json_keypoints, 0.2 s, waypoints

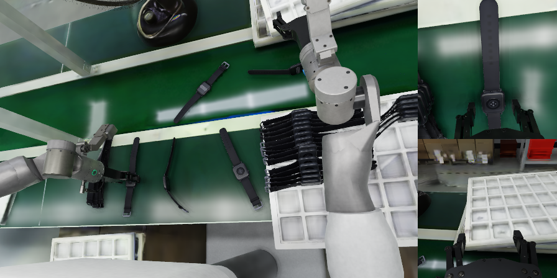R 574 -222 217, 95 15 -27, 15 -99 -1, 72. L 269 303 21, 0 -1 -100, -2 -100 1, 57. Camera 131 -208 720, 31 32 -89, 1 -94 -34
{"right": {"points": [459.6, -239.5, 249.0, 567.0, -176.3, 217.4, 580.7, -267.6, 216.2]}, "left": {"points": [269.0, 303.8, 140.8, 268.1, 264.0, 21.2, 269.5, 341.2, 20.4]}}

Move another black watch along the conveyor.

{"left": {"points": [268.3, 304.1, 141.1, 266.7, 264.0, 21.5, 268.4, 342.3, 20.8]}}
